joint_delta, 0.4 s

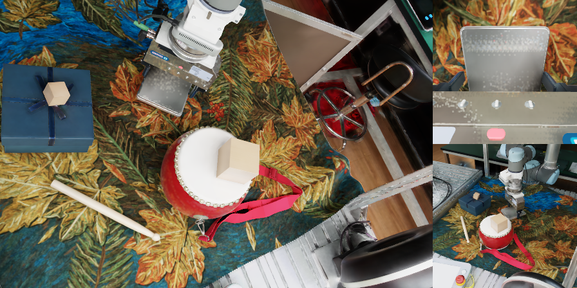R joints -13 -95 123 -118 -90 26, 419 18 38, 1 0 -100, -62 -78 0, 106. Camera 800 -370 761, -25 51 -83, 38 84 40

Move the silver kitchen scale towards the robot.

R488493508498501472459
